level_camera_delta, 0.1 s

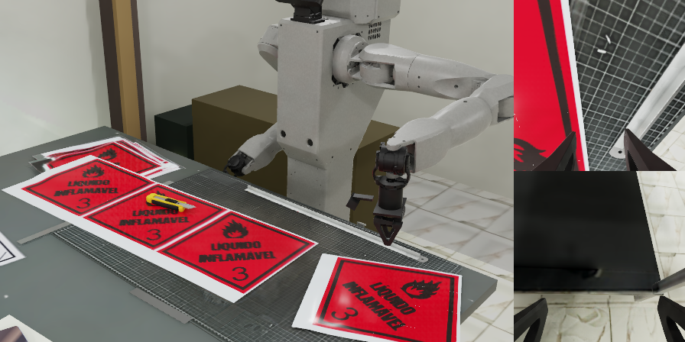R -197 1079 2111, -62 62 -49, -71 -16 69, 90. L 325 785 1381, 3 100 0, 34 -1 94, 38. Base. Head 5 52. Camera 851, 0 40 92, 100 0 0

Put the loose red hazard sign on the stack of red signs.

R500500500500500500499 L505499493500499501501 B500500500
